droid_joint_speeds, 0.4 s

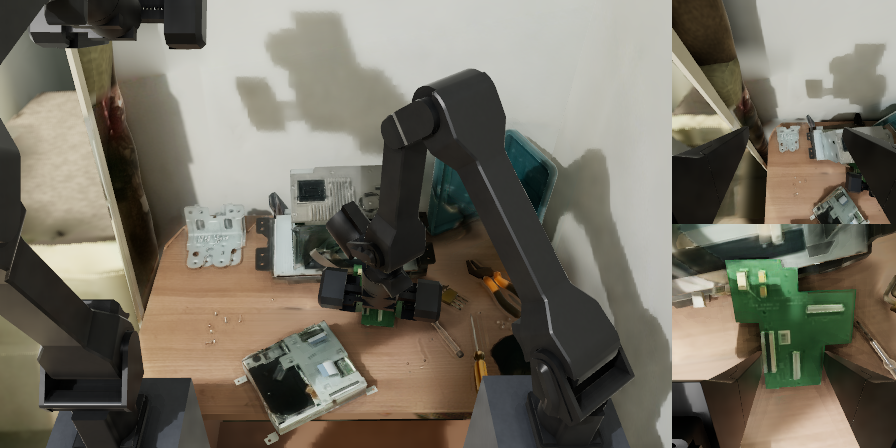R joints 35 139 51 16 14 42, 317 -71 17, 38 -4 -92, -16 -99 -3, 55. L joints -1 71 74 -45 1 1, 354 233 474, 75 -3 -66, -4 -100 0, 86. Camera -348 6 802, 74 -1 -67, -1 -100 0

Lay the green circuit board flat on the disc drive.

[0.04, -0.19, -0.07, -0.15, 0.00, 0.04, 0.38, 0.00, 0.00, 0.00, 0.00, 0.00, 0.00, 0.00]
